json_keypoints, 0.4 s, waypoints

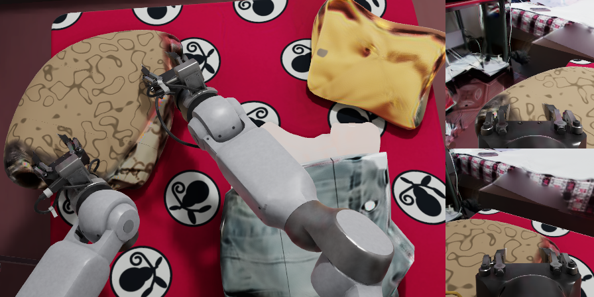R 776 35 75, 74 38 -55, 45 -89 -1, 55. L 609 258 76, 70 47 -54, 56 -83 0, 54. Camera 101 -44 1356, 34 -3 -94, -9 -100 0
{"right": {"points": [687.1, -11.2, 141.2, 758.8, 68.3, 75.1, 792.8, 1.3, 74.2]}, "left": {"points": [525.4, 201.2, 140.6, 630.0, 226.9, 75.9, 588.2, 288.5, 75.6]}}

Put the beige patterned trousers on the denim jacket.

{"right": {"points": [691.3, -6.7, 111.7, 762.9, 72.3, 44.8, 797.3, 4.9, 44.8]}, "left": {"points": [522.8, 202.3, 111.8, 626.3, 229.2, 46.0, 584.3, 289.9, 46.2]}}
